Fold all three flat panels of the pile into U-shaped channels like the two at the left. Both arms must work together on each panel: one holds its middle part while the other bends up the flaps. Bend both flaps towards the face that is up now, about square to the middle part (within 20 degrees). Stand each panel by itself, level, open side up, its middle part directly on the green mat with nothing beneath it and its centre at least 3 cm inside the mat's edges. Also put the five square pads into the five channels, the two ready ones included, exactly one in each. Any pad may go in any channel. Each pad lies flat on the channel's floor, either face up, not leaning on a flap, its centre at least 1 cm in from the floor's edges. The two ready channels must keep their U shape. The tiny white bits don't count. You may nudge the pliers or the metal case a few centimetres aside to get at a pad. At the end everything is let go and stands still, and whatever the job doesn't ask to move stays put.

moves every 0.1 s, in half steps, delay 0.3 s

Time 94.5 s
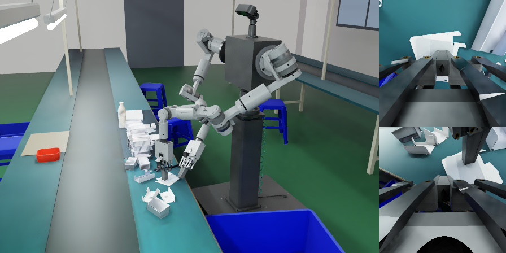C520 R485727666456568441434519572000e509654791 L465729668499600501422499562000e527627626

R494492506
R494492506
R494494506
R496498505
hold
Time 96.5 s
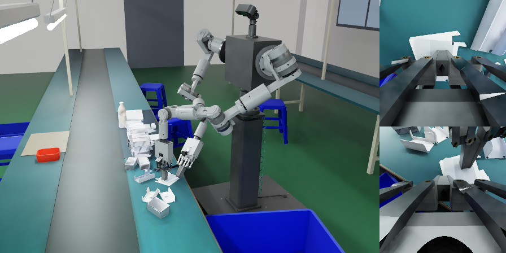C520 R483725668457572445428509569000e506652789 L465729668499600501422499562000e527627626

R494494504
hold
R506498494
R513498488
R519490494
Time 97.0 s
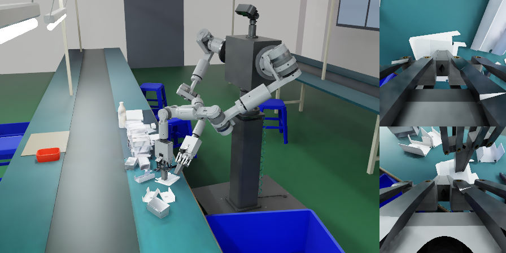C520 R481723670457572446428509569000e505653791 L465730668499600501422499563000e527627626

R522478499
R524464511
R527452520
R514472516
R501494504
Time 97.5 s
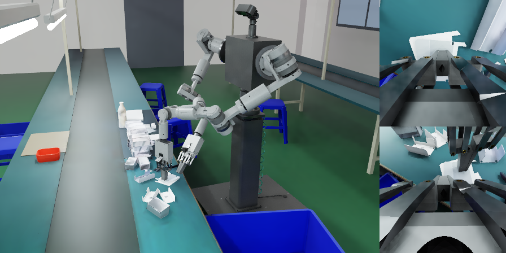C520 R485720669457572446428509569000e506652790 L465730668499600501422499563000e527627626

hold
hold
hold
R501490498e492496497
R500470500e476488491
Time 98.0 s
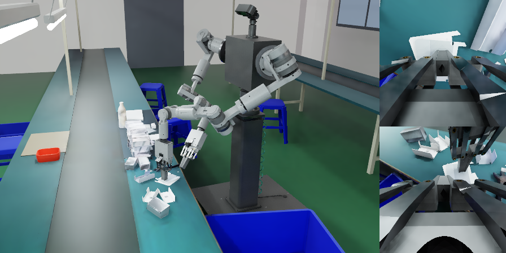C520 R488714671457572445428510569000e506653792 L465730668499600501422499563000e527627626

R500466500e470486489
R498484499e483492494
hold
hold
hold
hold
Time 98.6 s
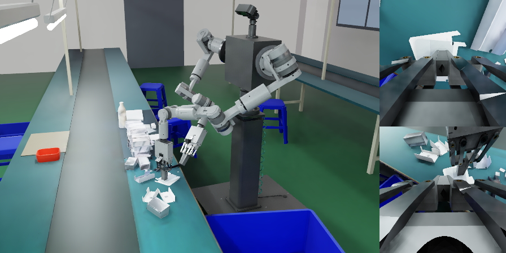C520 R488709671457572446428509569000e501652792 L465730668499600501422499563000e527627626

R448538532506500502500e477508528
R352604597518496502500e434516582
R332612618520496503500e427514595
R412552566510502502500e463506548
R485508512
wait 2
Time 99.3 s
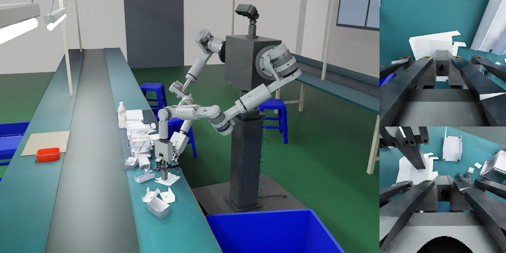C520 R463726688456576453427500568000e491654804 L465730668499600501422499563000e527627626

hold
R503502499
R503504499
R503502497
R503502497500502500500
R501504496
R501504496
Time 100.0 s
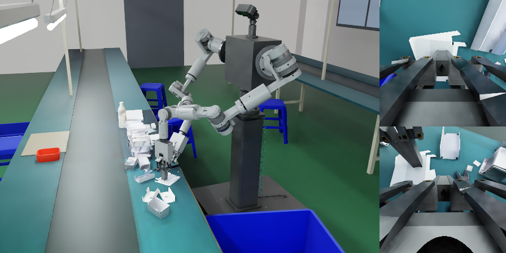C520 R463727688456577453427500568000e491654804 L465730668499600501422499563000e527627626

hold
R501502498
R500504500
hold
R500502500
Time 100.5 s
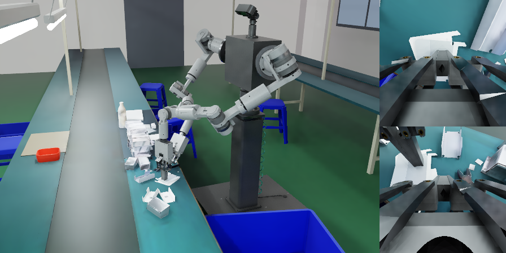C520 R463728688456577454428500569000e492654803 L465730668499600501422499563000e527627626

R500504500
R500504500
hold
hold
hold
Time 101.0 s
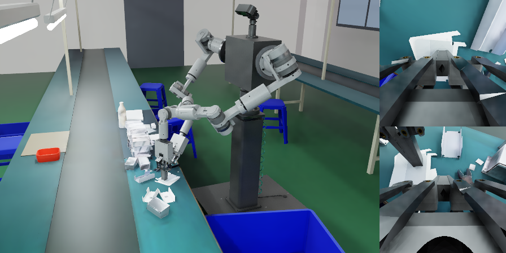C520 R463728688456577454428500569000e492654803 L465730668499600501422499563000e527627626

hold
R500502500
hold
R500502500
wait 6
R503498497
R506494494
R506496496
R506498496
R506498494
R506500494
R506498494
R506496494
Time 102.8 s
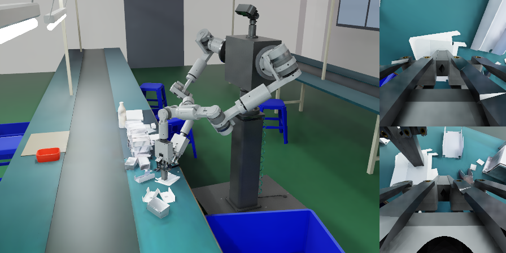C520 R463728687455577454428499569000e493654802 L465730668499600501422499563000e527627626

R506494494
R506492494
R506490494
R506490494
R506490494
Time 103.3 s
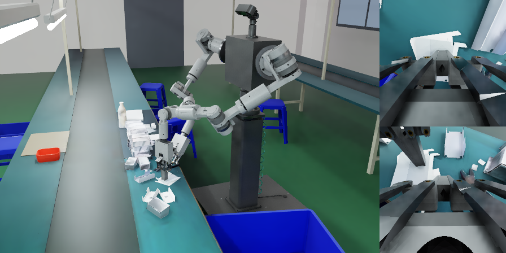C520 R465728686455577455428499569000e494653801 L465730668499600500423499563000e527627626

R505490493
R504494495
R504498495
R503498497
hold
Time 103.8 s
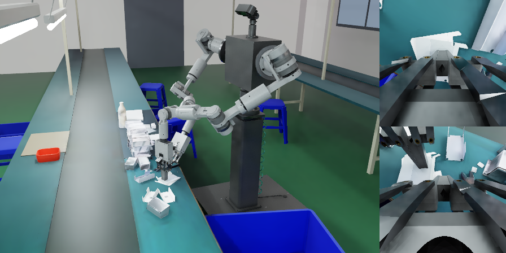C520 R465725686455577455428498569000e494653800 L465730667499600500423499563000e527627626

R503500497
hold
hold
hold
R492502504498508499500
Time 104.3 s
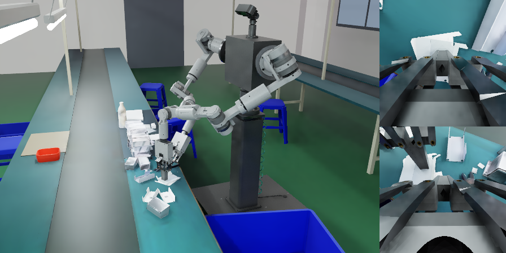C520 R466725685455577455428499569000e494653800 L465730667499600500423499563000e527627626

R481504510498516499500
R487508506500508500500
R497516503
R506512496
R510504489
R511498487
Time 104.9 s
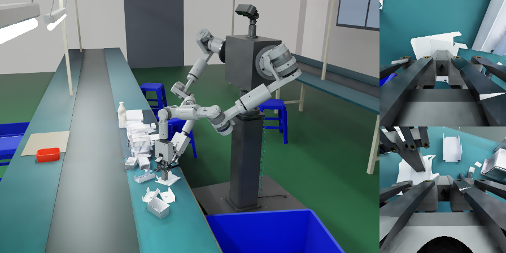C520 R464726686453577456432501574000e495653798 L465730667499600500423499563000e527627626

R510494491
R510490491
R507490492
R507490492
R510490491
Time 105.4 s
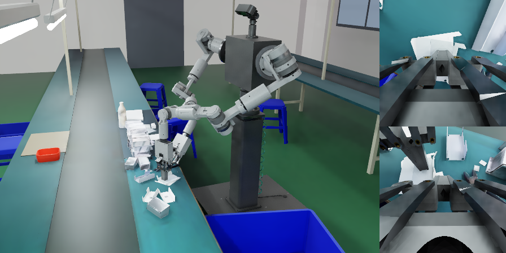C520 R466726684453577457432500574000e497653796 L465730667499600500422499563000e527627626

R506492494
R501496498
R494498506
R486498514
R491490518
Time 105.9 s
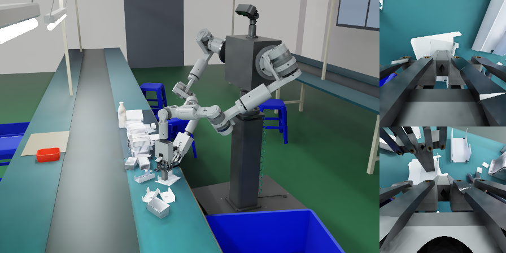C520 R468724682453577456432500573000e497652795 L465730667499600500422499563000e527627626

R501482522
R513464524
R522452527e484500515
R514472516e487498508
R502496505
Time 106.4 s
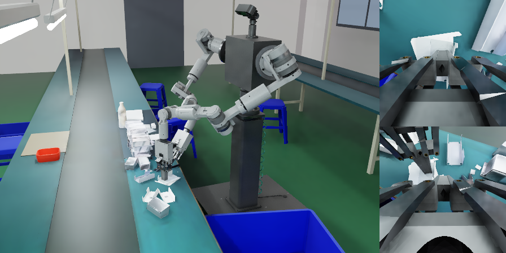C520 R468719685453576456432501573000e495653798 L465730667499600500422499563000e527627626

hold
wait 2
R506506483496502499500e508498490
R527516442488504498500e531496467
R555524401480504497500e556494446
R576524385476502496500e567488437
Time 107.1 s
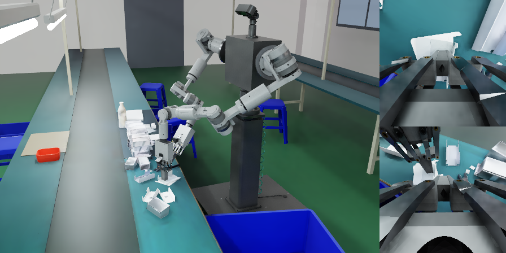C520 R470715688453577456433501574000e495653798 L465730667499600500422499563000e527627626

R577520398478498496500e563486444
R555512435486496497500e545490465
R524504475e518496485
R506500496
hold
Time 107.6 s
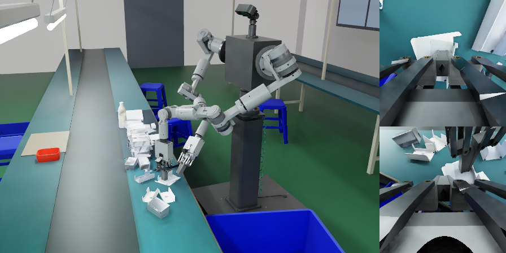C520 R485721664455569444435517574000e507651787 L465730667499600500422499563000e527627626

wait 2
R501508498e507500498
R498526499e516502497
R500530500e518502498
R502516501e509502499
hold
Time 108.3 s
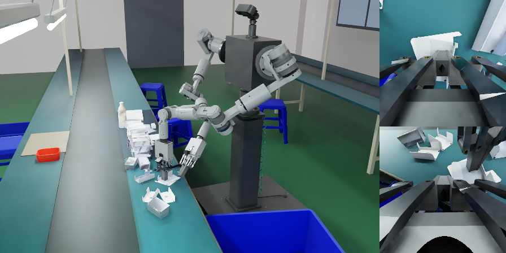C520 R486723662455569443434518573000e509650785 L465730667499600500422499563000e527627626

hold
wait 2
R495504509
R488508517500498500500
R488508515
R489504513
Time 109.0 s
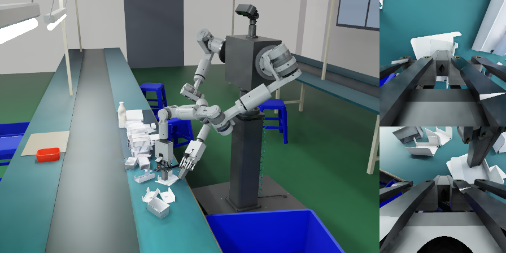C520 R486726662455569443434518573000e511651786 L465730667499600500422499563000e527627626

R489502513
R490500509
R493496508
R493494508
R493494508
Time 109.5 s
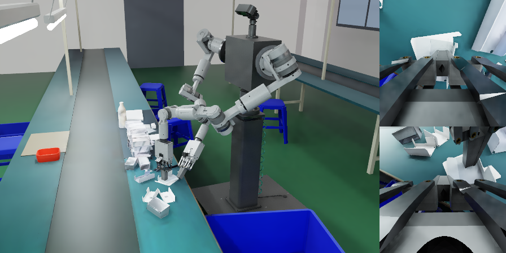C520 R484726665456568441433519572000e509653789 L465730667499600500422499562000e527627626

R494494506
R494492506
R493494508
R493496508
R493496508
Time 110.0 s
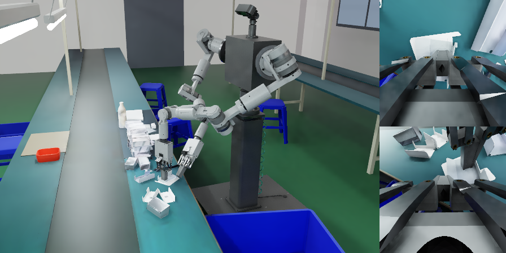C520 R483724666457568441433519572000e507653791 L465730667499600501422499562000e527627626

R492498510
R494498506
R497500503
R504500495
R513498488
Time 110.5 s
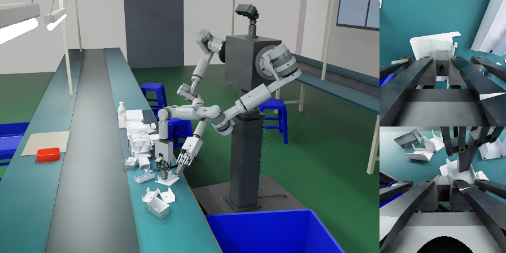C520 R482722667456568441433519572000e506654792 L465730667499600501422499562000e527627626

R518488492
R520478499
R524464511
R529450519
R516472514
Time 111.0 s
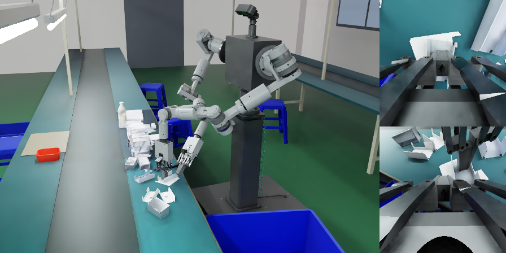C520 R483722667456569443434518573000e506653792 L465730667499600501422499563000e527627626

R502496505
hold
hold
hold
R490502511e491504512
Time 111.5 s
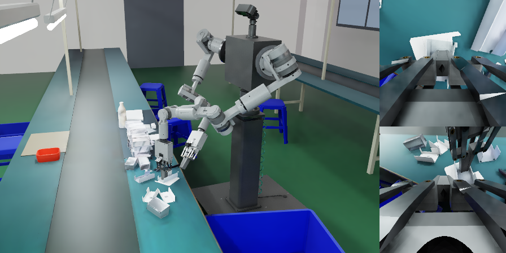C520 R488714669456569442434519572000e506655794 L465730667499600501422499563000e527627626

R467508543507498498500e472510537
R443512588512496496500e450516569
R425510624515494495500e432518601
R420504650518490496500e426512622
R431490662520486499500e429502632
R446482661519482500500e437492633
R464478646516480504500e449484622
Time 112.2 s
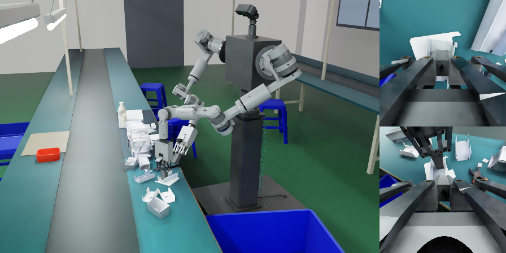C520 R475715690460575447430513570000e496657810 L465730667499600501422499563000e527627626

R479478618513484505500e465482598
R489486571508490501500e481488557
R495496526e492494523
R500500506
hold
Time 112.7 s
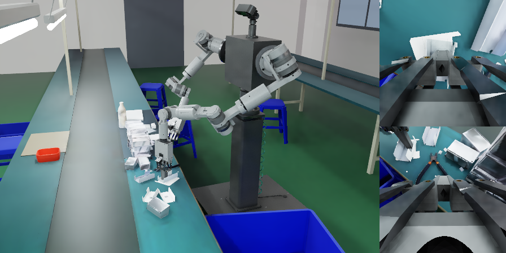C520 R464710726466581453419501559000e482655840 L465730667499600501422499563000e527627626

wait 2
L502464501
L502428501
L499450497500500500520
L499480497500500500520
L500494500500500500517
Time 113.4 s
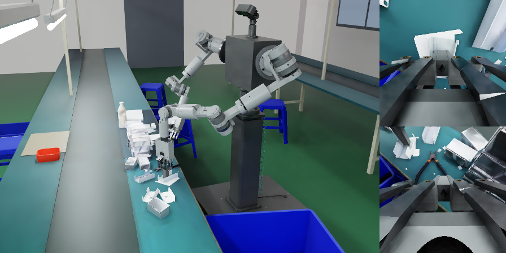C520 R464710728467582453418501558000e481654842 L466725668500600500422500563000e527626625

hold
hold
hold
L505502498495502502500e503504499
L515504493486508510500e510514497
